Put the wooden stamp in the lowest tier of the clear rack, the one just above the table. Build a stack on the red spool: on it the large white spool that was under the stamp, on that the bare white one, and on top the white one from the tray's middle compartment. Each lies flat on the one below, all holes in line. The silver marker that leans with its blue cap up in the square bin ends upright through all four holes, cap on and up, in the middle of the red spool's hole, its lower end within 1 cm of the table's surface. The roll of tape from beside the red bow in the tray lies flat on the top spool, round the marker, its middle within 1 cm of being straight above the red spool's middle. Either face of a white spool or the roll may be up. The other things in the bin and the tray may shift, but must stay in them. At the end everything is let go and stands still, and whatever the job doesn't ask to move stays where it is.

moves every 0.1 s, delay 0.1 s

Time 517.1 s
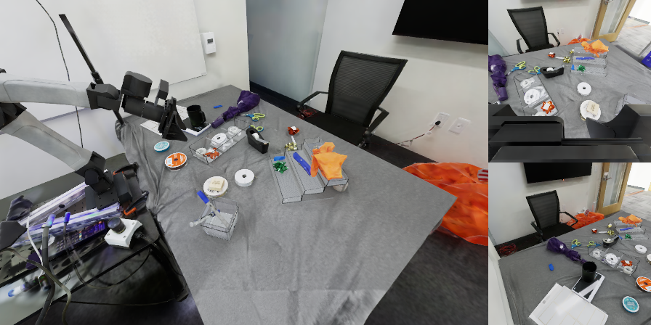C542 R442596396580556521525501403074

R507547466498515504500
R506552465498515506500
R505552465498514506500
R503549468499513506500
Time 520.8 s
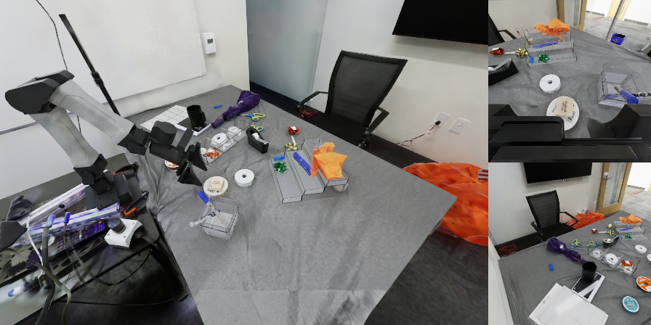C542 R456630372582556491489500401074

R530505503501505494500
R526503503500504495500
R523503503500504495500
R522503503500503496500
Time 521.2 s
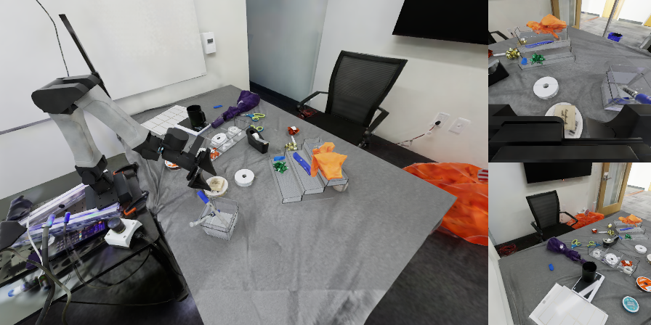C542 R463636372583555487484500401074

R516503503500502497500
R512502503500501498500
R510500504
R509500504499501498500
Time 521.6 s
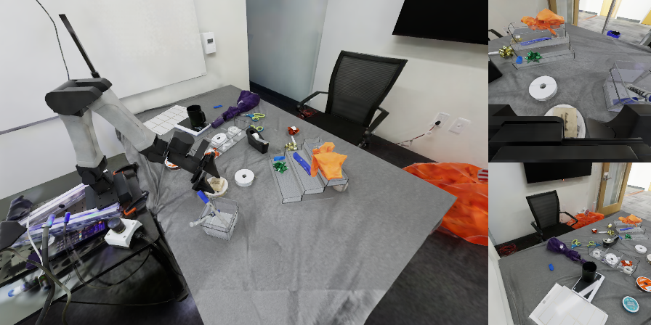C542 R465641372582556485482500402074

R509499503
R508499503499500498500
R509496503
R509496503
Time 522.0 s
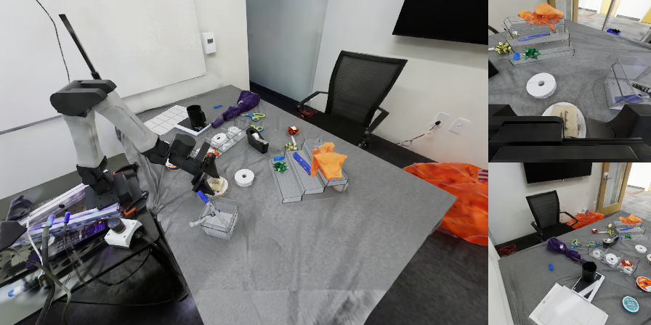C542 R465643372581557484482499402074

R509496503500500498500
R508496503
R508496503
R507496503
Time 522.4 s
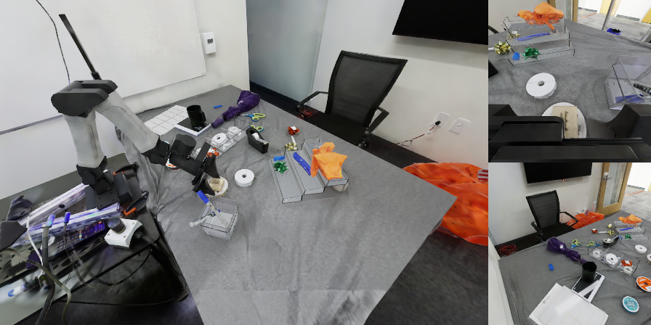C542 R465643372581557484481500402074

R507496503
R507496503
R507496503
R506496503
R504496502
R503497501
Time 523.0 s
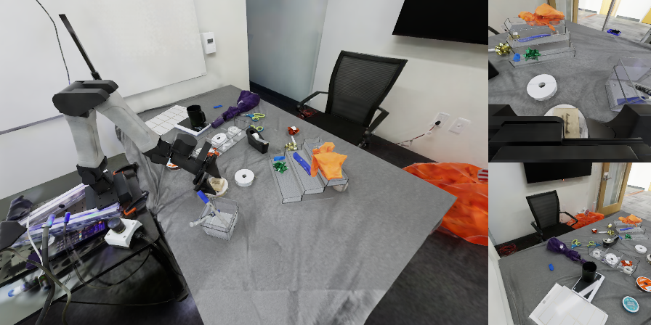C542 R466643372581556485482500402074

hold
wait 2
R500499500500500500493
R500499500500500500493
R500500500500500500487
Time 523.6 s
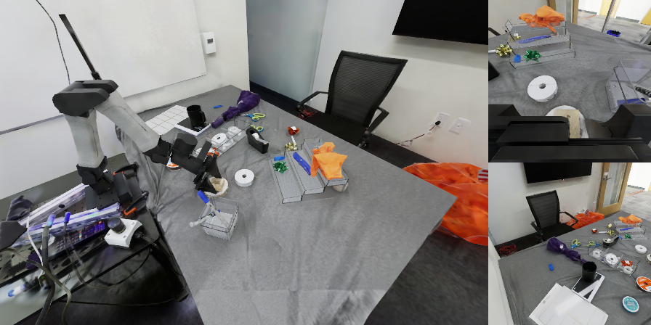C542 R467642372582556484481500402067

R500499500500500500487
R500500500500500500487
R500500500500500500487
R500500500500500500487
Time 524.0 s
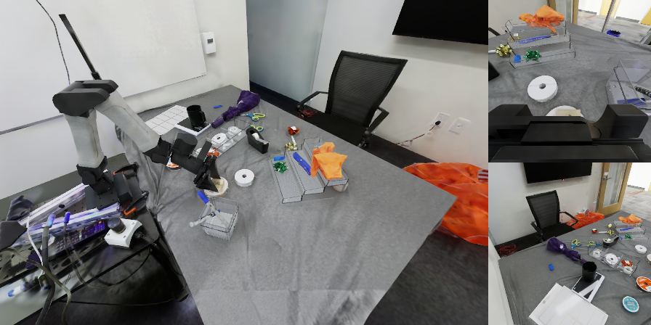C542 R467642372582556484481500402048

R500500500500500500487
R500500500500500500487
R500500500500500500493
R500500500500500500493
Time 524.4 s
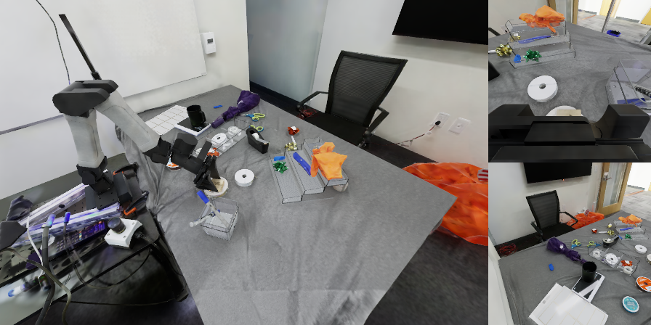C542 R467642372582556484481500402046

R500498500500500499493
R501496500
R503491500500500498490
R504485501500500496490
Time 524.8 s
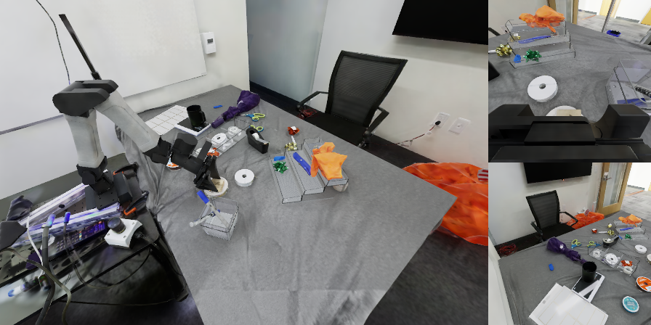C542 R467642372582556484481500402046

R506477501501500494490
R508469501501500492490
R510459501501500489490
R511454501501500488490
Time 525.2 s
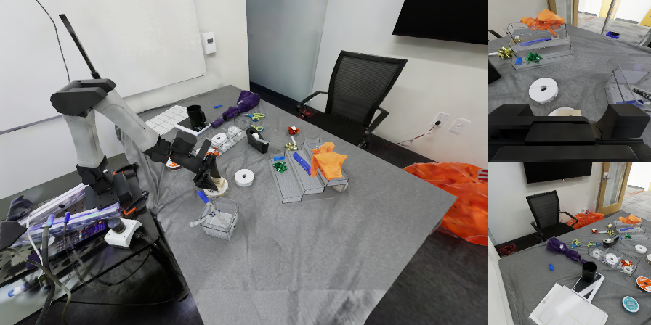C542 R468639373583554484481500402046

R514454501501499488490
R517455501501499488490
R528462501501497491490
R538468501500495493490
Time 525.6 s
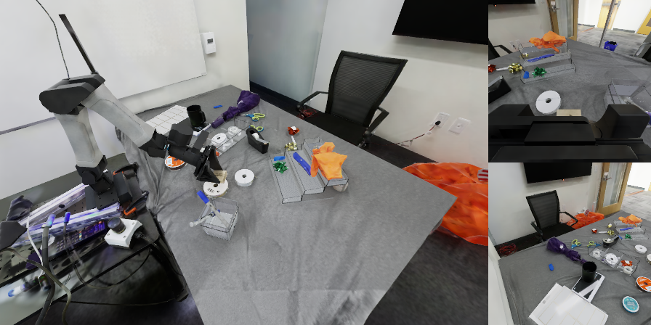C542 R472629373587546485482503402046

R536475502500494495490
R536490500499493499490
R535504498498492503490
R540506498498492503490
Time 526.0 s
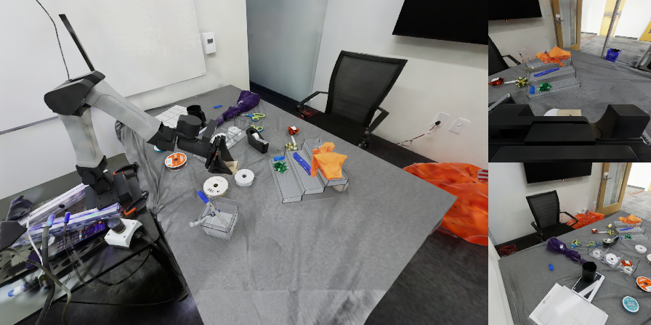C542 R485621374590541489485504401046

R529502498498493501490
R530499500499493501490
R534501501498492502490
R543502501498491501490
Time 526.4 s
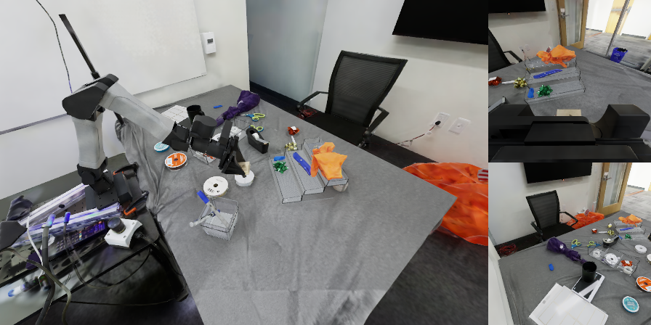C542 R496622375590544493491503400046

R530502500499492500490
R529504499499492501490
R533506500498492502490
R542506500498491501490
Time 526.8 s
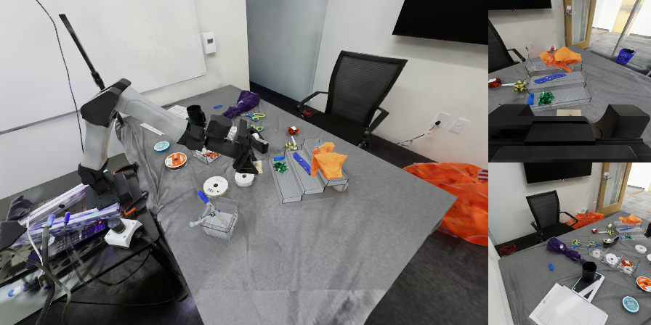C542 R507623376589545498497502400046

R530505499499493501490
R529508498499493501490
R533510496498493501490
R537512496498493501490
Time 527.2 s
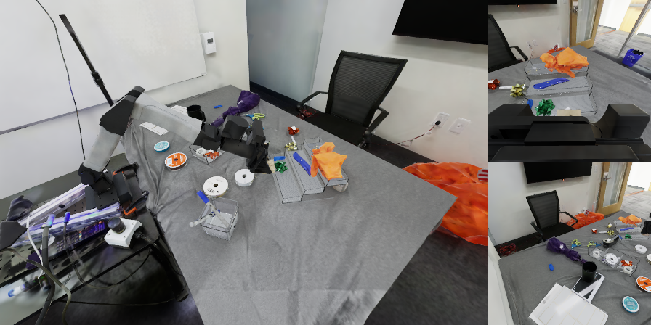C542 R519624377588547503503501400046

R526512496499494501490
R520513495499495500490
R518512494499495500490
R518512493499496500490
